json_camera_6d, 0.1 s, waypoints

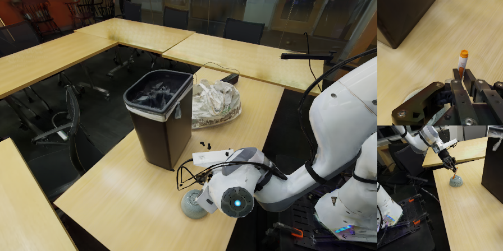R 86 192 739, -6 6 100, 99 -9 7, 9. Camera 838, -1 -71 -70
{"arm": {"position": [0.086, 0.192, 0.739], "rotation": [-0.093, -0.994, 0.056, 0.994, -0.089, 0.067], "gripper": 0.009}}

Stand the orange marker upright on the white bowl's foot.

{"arm": {"position": [0.041, 0.235, 0.711], "rotation": [-0.062, -0.965, -0.254, 0.994, -0.082, 0.067], "gripper": 0.000}}
